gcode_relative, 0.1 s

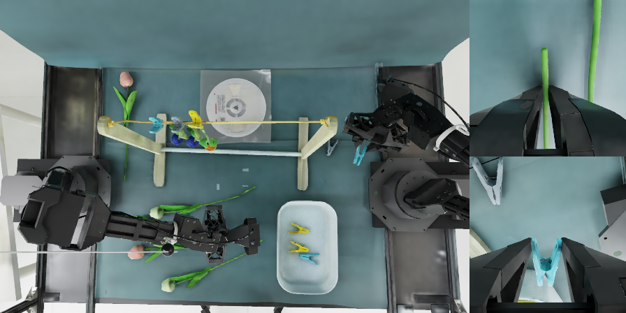R 125 -327 114, -25 8 -97, -34 -94 1, 22. L -110 65 12, 0 2 -100, -100 -5 0, 2. Camera 7 -20 975, 10 4 -99, 1 -100 -3

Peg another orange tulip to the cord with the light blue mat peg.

T1 G91 G1 X0.0 Y0.0 Z0.0 A0.0 B0.0 C0.0 S18.6
T2 G91 G1 X0.2 Y0.5 Z7.9 A0.2 B-0.1 C0.0 S0.0
